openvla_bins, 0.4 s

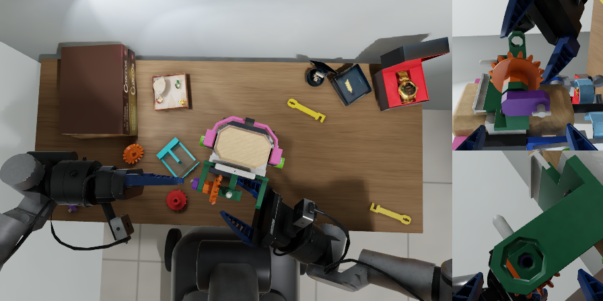R 9 92 612, -77 -52 -36, 25 -77 58, 74. L -101 59 612, 100 2 -4, 4 5 100, 59. Camera 858, -4 -6 -100

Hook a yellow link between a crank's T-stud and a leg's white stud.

130 129 129 128 128 128 188 125 128 128 128 128 128 152
